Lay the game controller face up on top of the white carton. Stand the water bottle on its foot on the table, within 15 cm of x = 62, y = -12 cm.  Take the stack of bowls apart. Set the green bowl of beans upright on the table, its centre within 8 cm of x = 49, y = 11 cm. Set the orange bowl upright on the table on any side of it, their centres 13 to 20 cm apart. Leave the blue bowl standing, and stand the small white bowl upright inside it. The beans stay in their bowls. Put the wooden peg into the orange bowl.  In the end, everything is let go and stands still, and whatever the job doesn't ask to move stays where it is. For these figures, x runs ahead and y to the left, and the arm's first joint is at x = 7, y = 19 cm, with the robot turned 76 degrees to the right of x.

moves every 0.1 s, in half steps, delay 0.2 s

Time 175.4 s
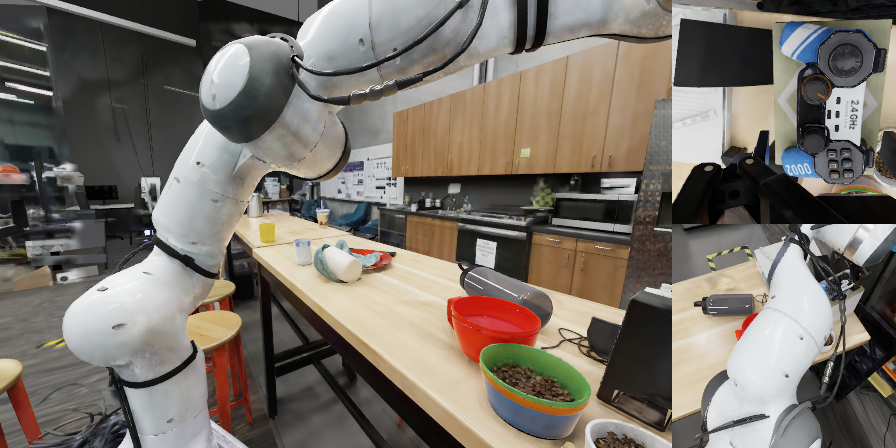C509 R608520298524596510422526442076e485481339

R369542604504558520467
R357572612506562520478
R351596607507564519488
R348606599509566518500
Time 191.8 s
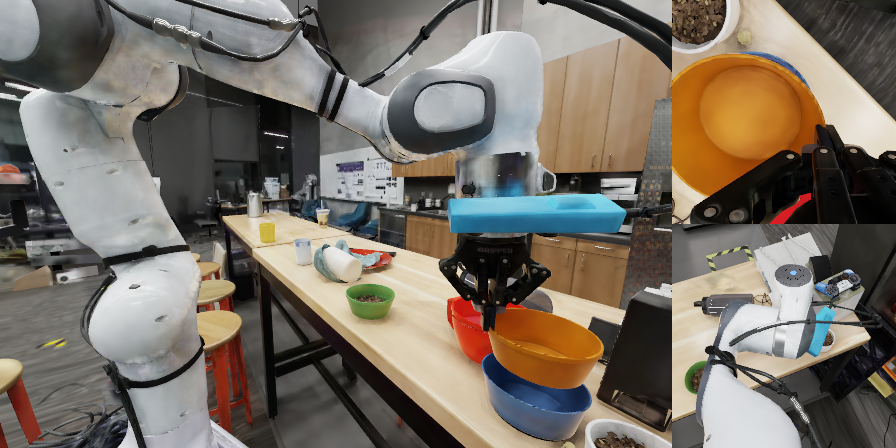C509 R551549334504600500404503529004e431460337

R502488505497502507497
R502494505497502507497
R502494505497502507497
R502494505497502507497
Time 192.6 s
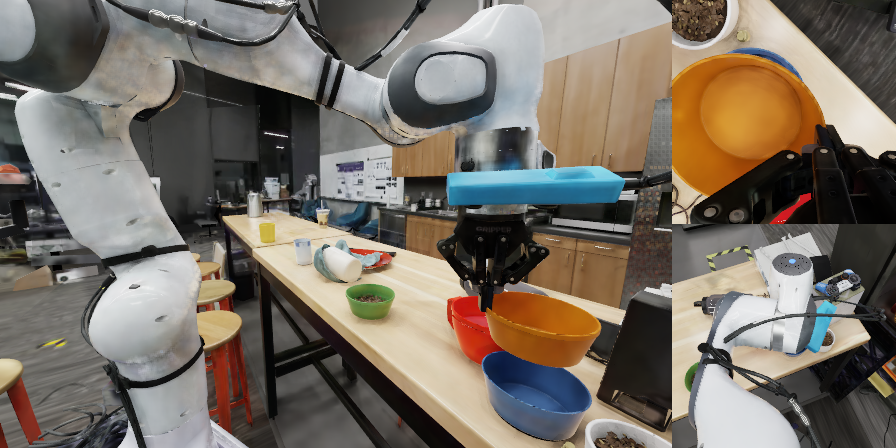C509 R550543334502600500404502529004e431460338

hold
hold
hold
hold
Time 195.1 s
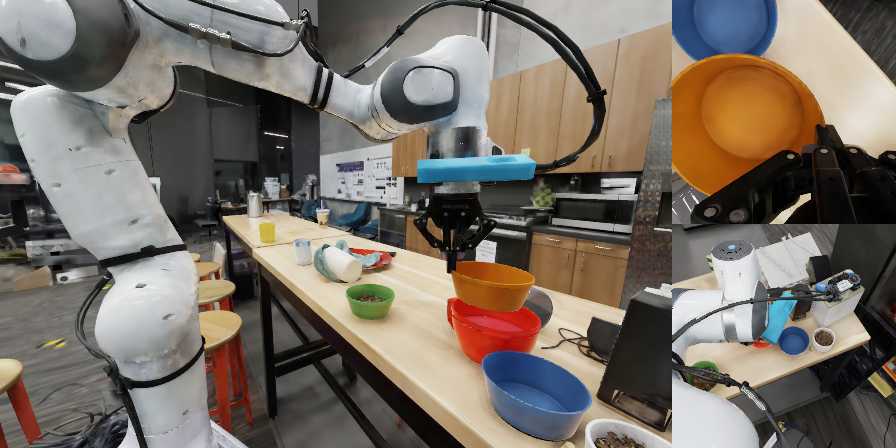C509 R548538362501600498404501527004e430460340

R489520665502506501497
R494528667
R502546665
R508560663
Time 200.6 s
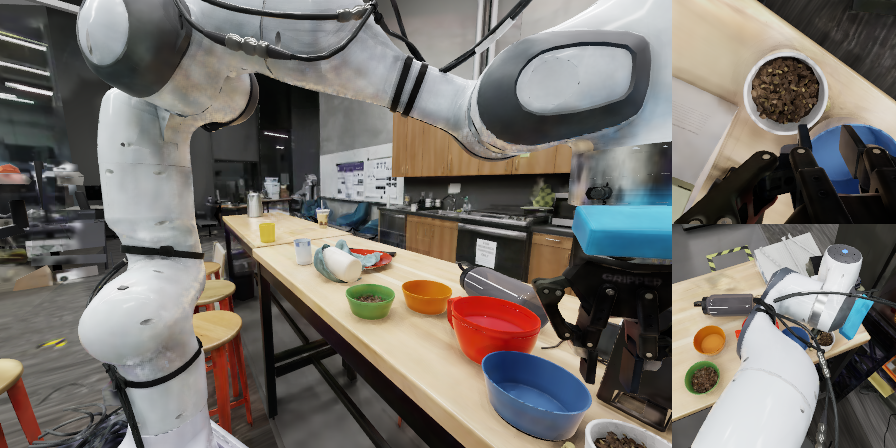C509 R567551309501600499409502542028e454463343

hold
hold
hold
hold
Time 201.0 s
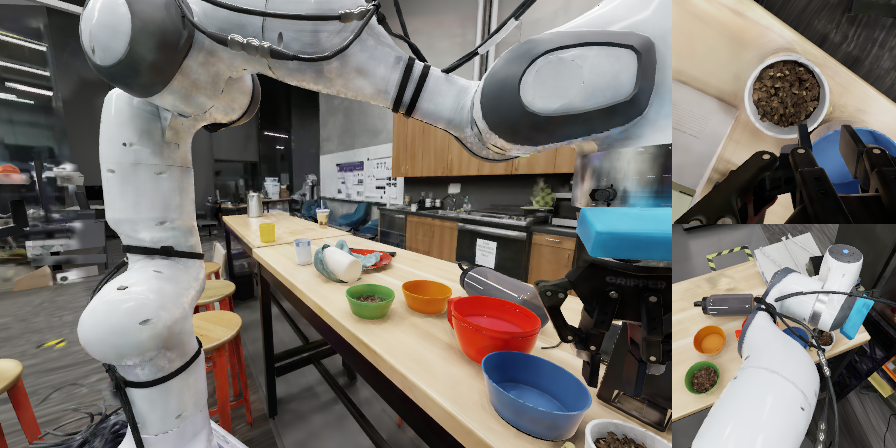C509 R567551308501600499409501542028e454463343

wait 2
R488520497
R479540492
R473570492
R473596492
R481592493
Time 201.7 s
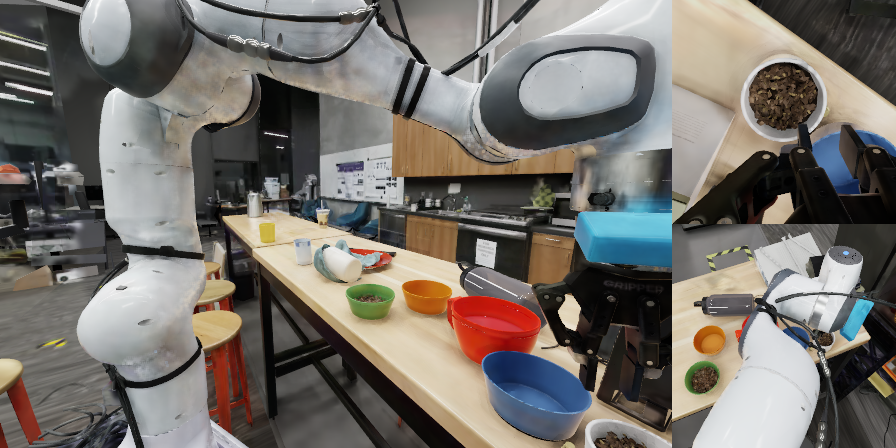C509 R566553308500600499410500543028e455463343

R488578497
R496550498
R500526500
R502512501
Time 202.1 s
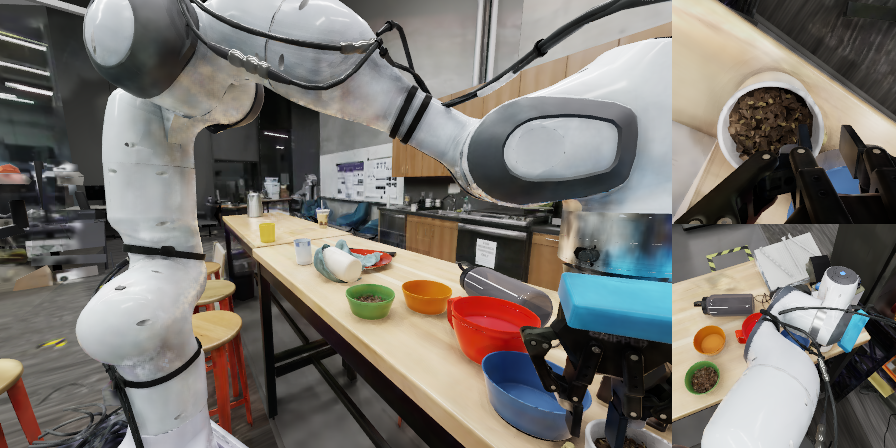C509 R563565307499600499410499543028e456464343

R502508501
R502506501
R502508501
R499506502502498496473
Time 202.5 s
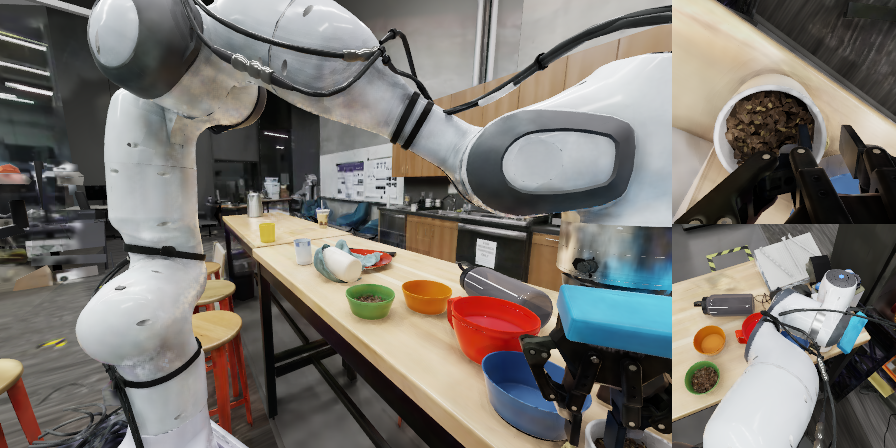C509 R563567307499600499410500543028e456464343

R496504503501498498473
R496500503501498498476
R497498501501500498486
R497482501500500500494
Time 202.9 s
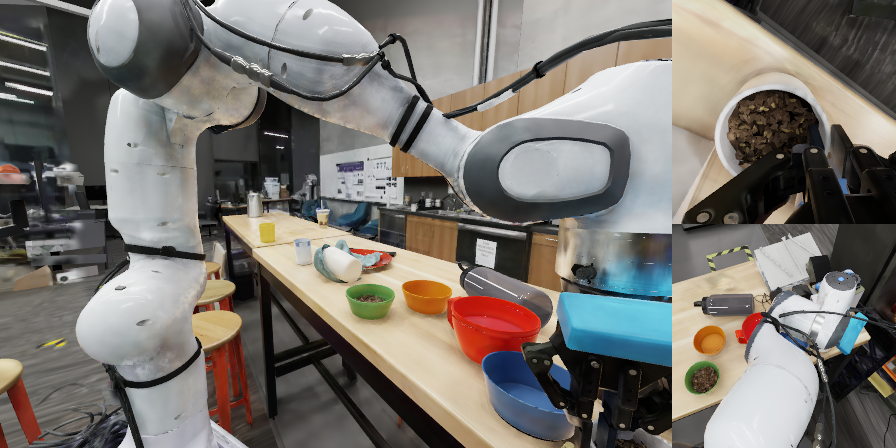C509 R564568307500600499409501542011e456464343

R497468501500500500494
R497430501500500500494
R497396501
R493372514
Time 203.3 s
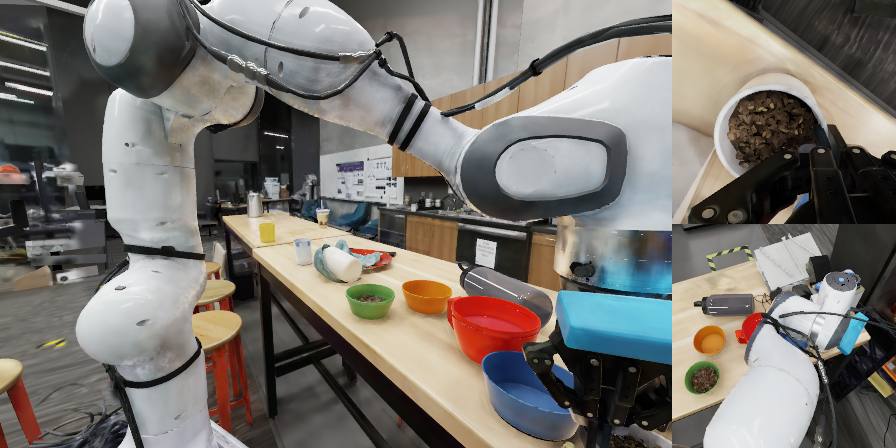C509 R564567307502600499409502542006e455463342

R490358526
R480388561496502505495
R474422594495502506495
R468468615493504506495
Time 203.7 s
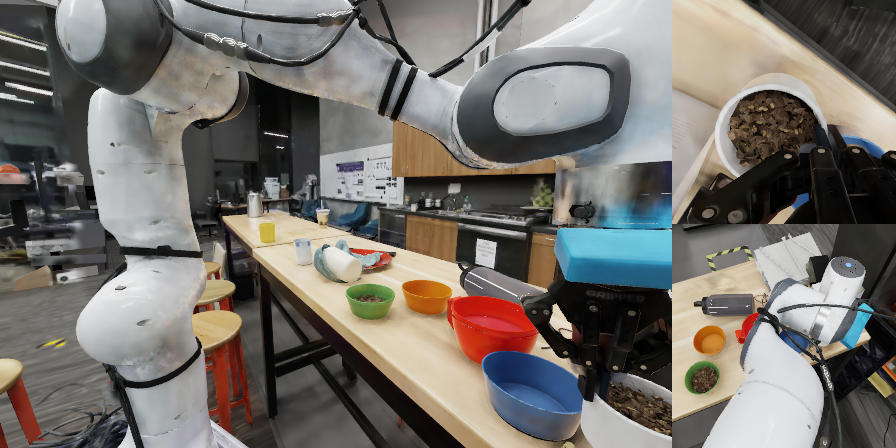C509 R563552310503600502409502541006e449462341

R465502623493504506495
R462520604493504506495
R467524580492504503495
R480512542493504501495
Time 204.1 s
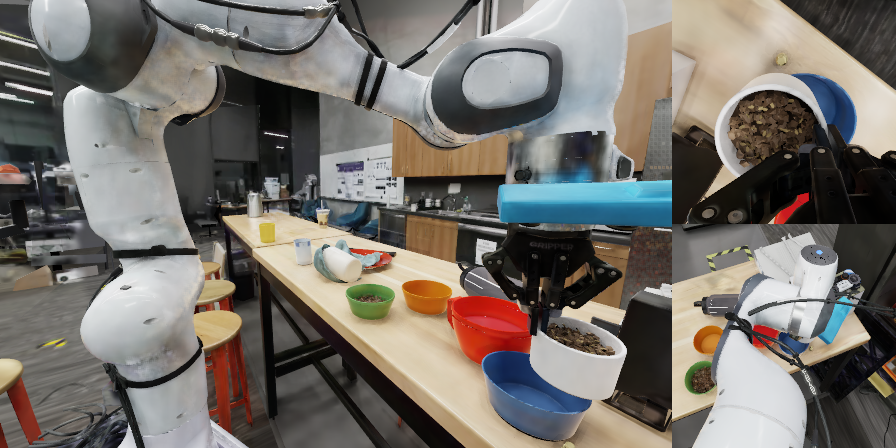C509 R560547327502600502409500541006e443461341

R490500513492504498495
R497492496492504498495
R500488491492504498495
R502488492492504498495
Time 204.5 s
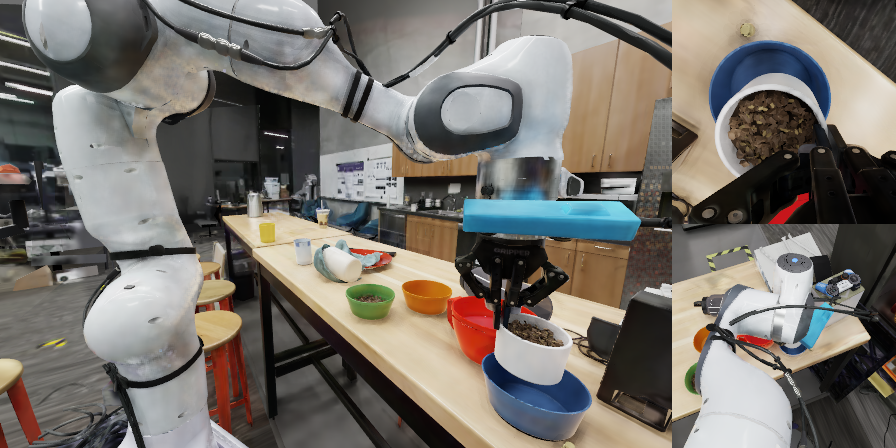C509 R556551336500600502408499540006e440460342

R502488492492504498495
R503490495495504497495
R503492499
R502496501
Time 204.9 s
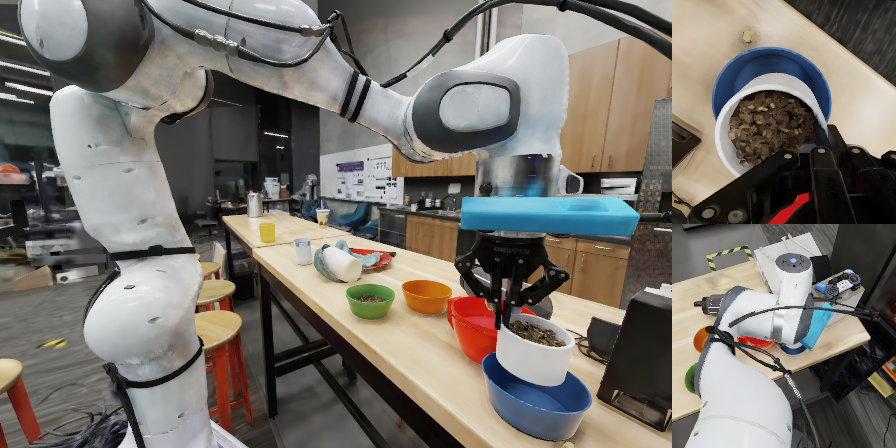C509 R556550335500600500409500541006e439460341

hold
hold
hold
hold
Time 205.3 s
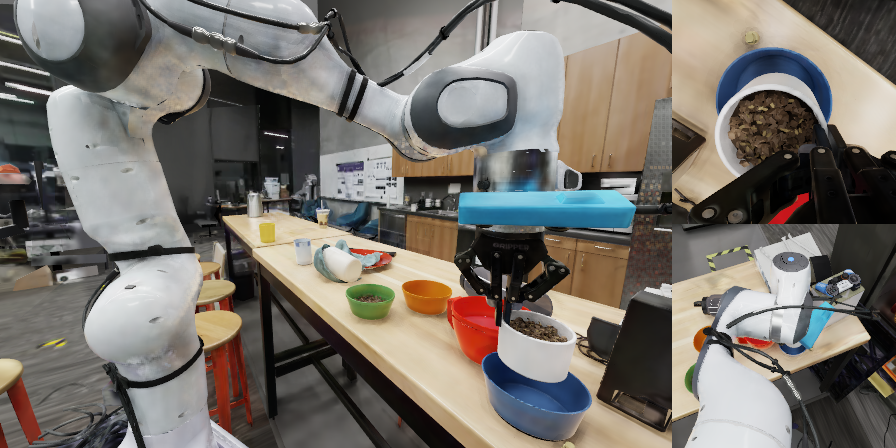C509 R556549335501600499409501542006e439460341

R502522501
R504540502
R504560502
R503572499
R504570500
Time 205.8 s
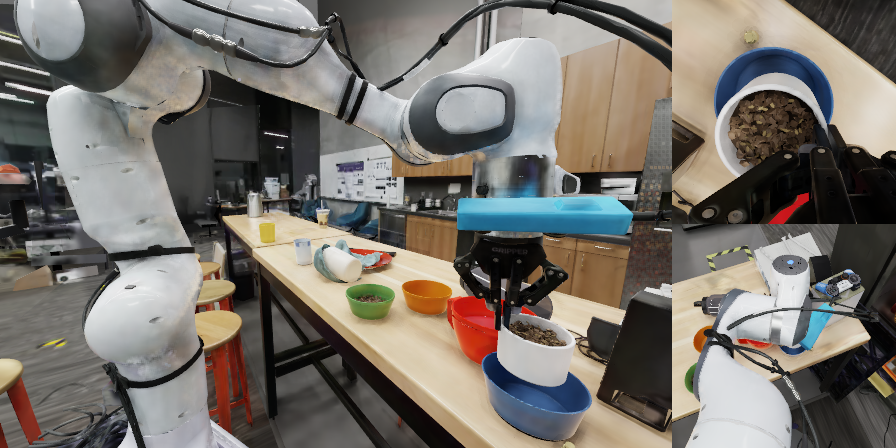C509 R556552335502600499409502542006e439460341

R505562498
R506550496
R504544495
R504530495
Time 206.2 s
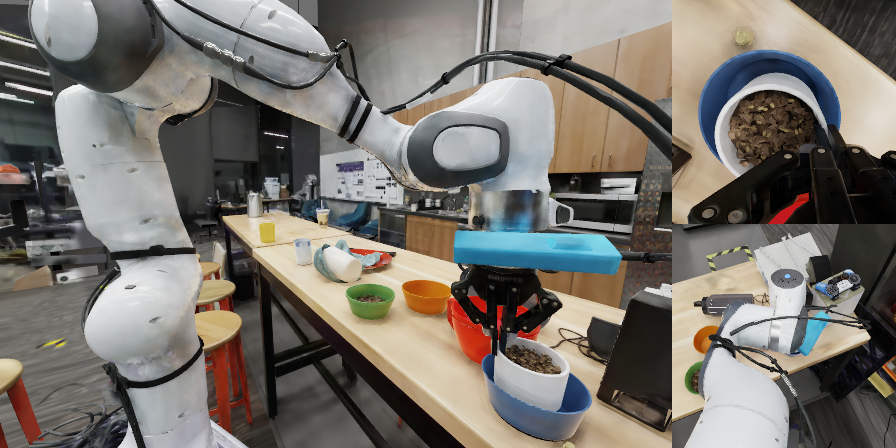C509 R556561335501600498409502542006e441460342

R504518495
R504508495
R506504496
R506504496504502502514
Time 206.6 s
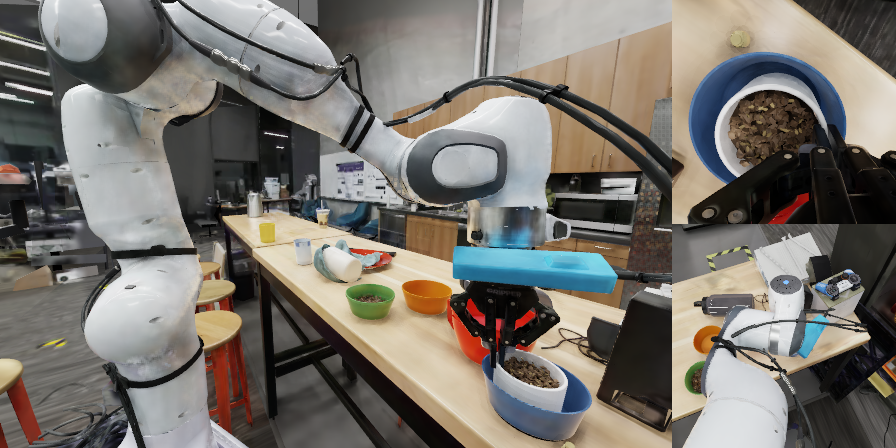C509 R556565335501600497409502542006e443461343

R506504496504502502514
R505504498504500502514
R504504500
R506504501
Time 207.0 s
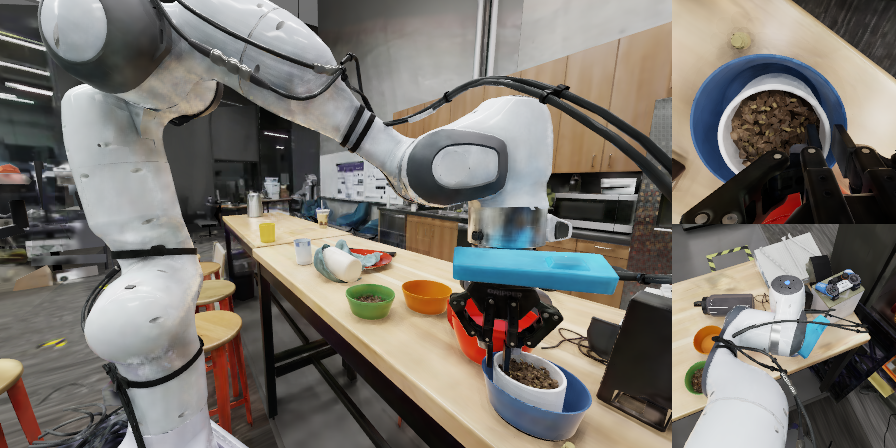C509 R556565335501600498410502542019e443461343

R504504500
R504504500
hold
hold
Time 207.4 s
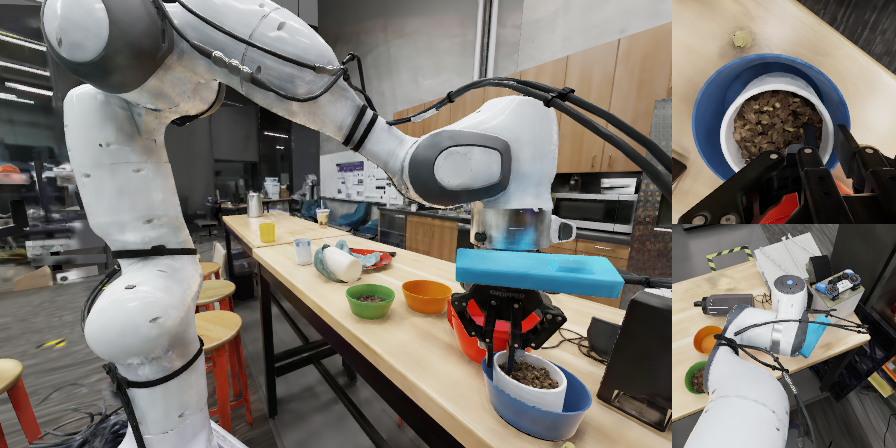C509 R557566335501600499409502542021e444461343

hold
R496498500
R495498502
R495498502
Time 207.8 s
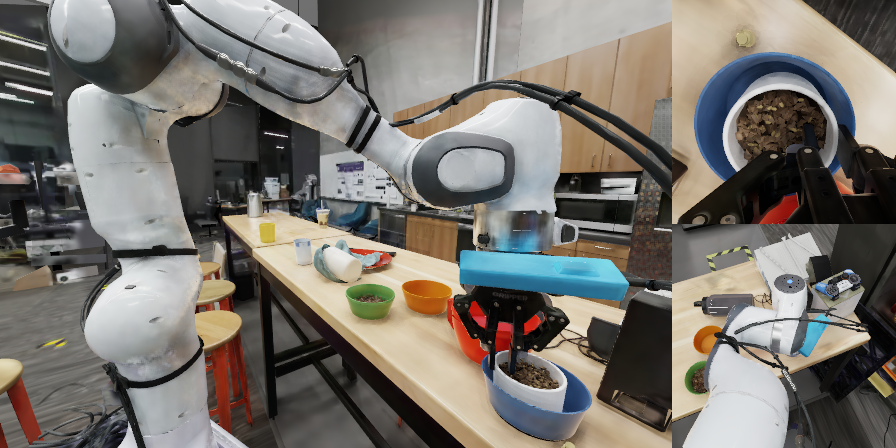C509 R557566335501600499409501542021e445461343

R495498502
R495498502
R496498500
R496498500
R497498501
R497498501
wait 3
R498484499
R498470499
R503458484506498496512
R507450466511496494512
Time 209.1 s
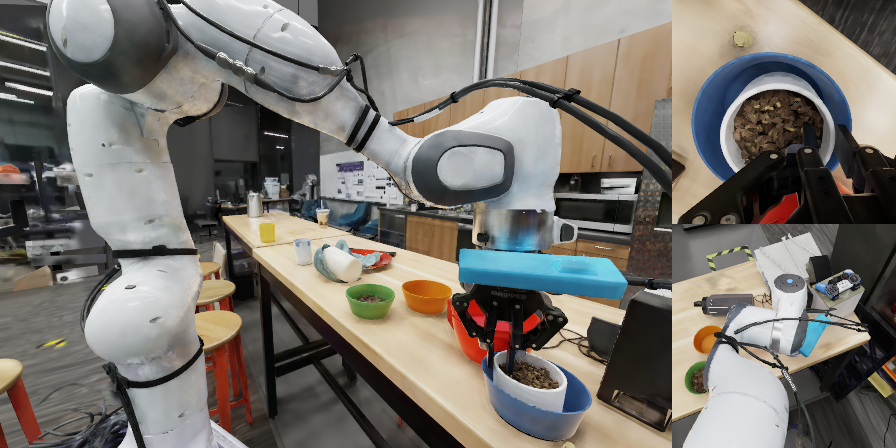C509 R557565335500600499409501542021e444461343

R514460427529488489508
R518474396545482484500
R523492371551478480500
R529506359552476478500
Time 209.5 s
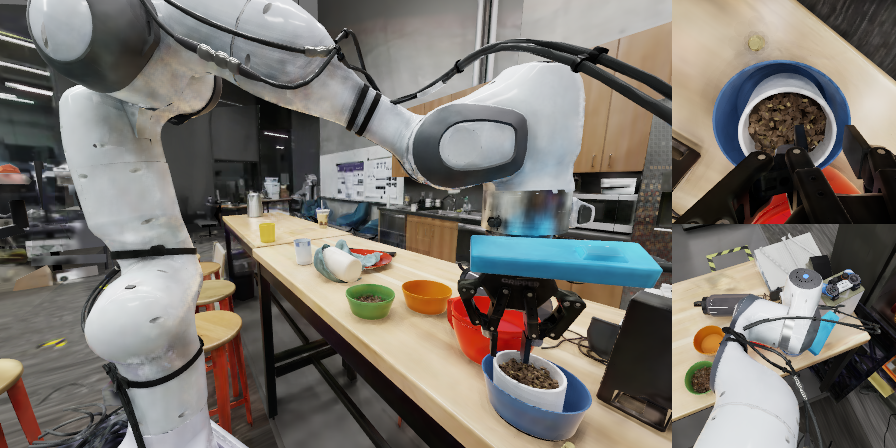C509 R558559330503600508408500539033e443461341

R532516380536480484500
R536524404522486490500
R535526444508490497500
R531524472502494501500
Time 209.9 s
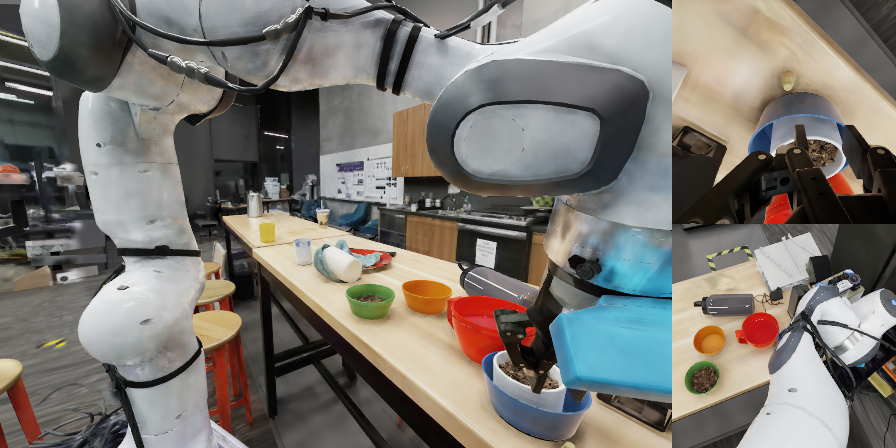C509 R558556312513592536405501530033e447462338

R524520487
R516514490
R510510489
R507508490
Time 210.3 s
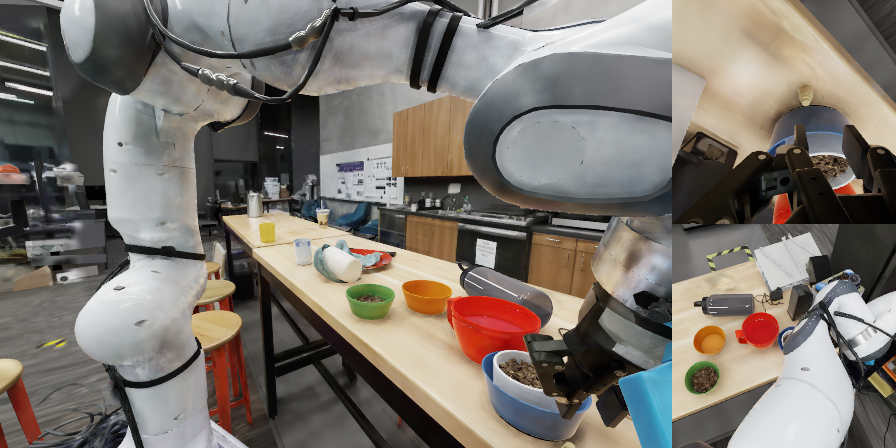C509 R561558308512591539404501527033e455464339

R504508491
R503508493
R502506496
R503504499
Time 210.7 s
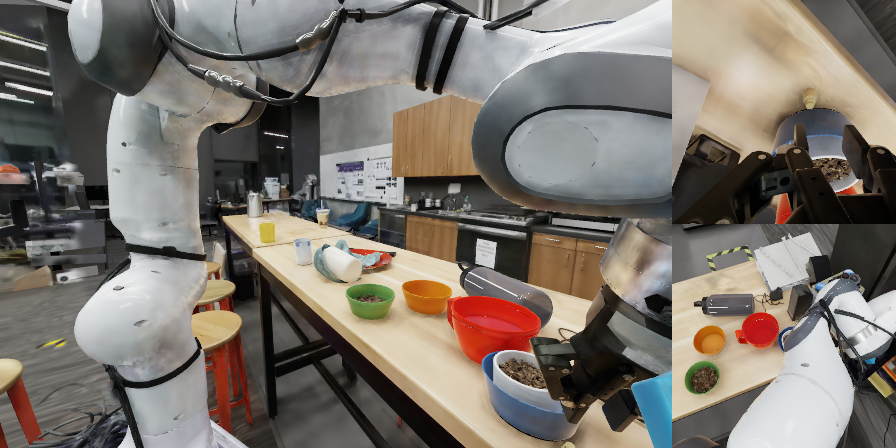C509 R562559307512591539404501526033e456464339

hold
hold
hold
hold
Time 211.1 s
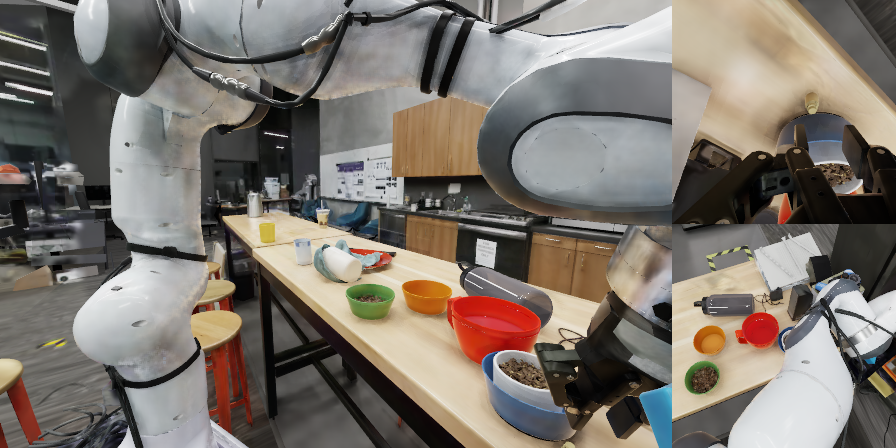C509 R562560306512591539404501527033e457464339

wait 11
R501522512
R503546521
R505580536
R512610541
R512608532
R511594523494500499500
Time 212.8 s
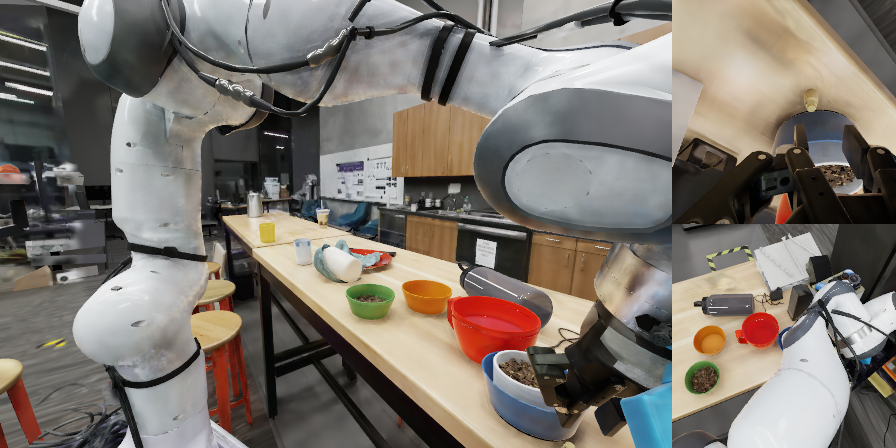C509 R563564310511591541404500526033e458465340

R509560509494500499500
R508532502495500497500
R506516496495502496500
R505508494495502496500
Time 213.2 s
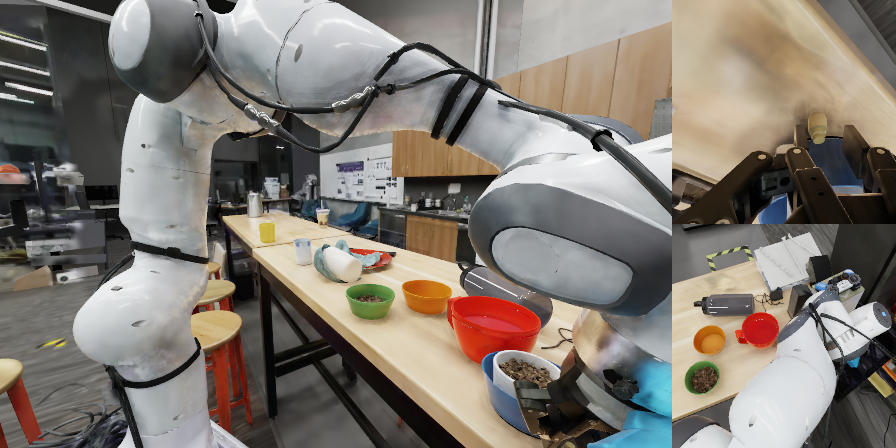C509 R563576315510591541403499526033e463466342

R504508495495502496468
R504508497495500497468
R503508499495500497472
R499506502496500498482
